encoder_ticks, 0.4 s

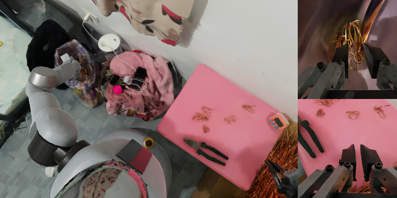R joints -138 20 101 102 42 -11 -70, 344 -407 790, 36 61 -71, 86 -51 0, 11. L joints 43 -44 48 -31 -139 4 -15, 249 653 227, 14 31 -94, 91 -41 0, 24. Camera 154 7 1669, 14 10 -98, 58 -81 0
483,2278,3202,3203,2529,1919,1251,11,2535,1552,2598,1700,465,2088,1879,24

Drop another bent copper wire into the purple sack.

483,2278,3202,3203,2529,1919,1251,12,2549,1702,2585,1447,444,2018,1807,30
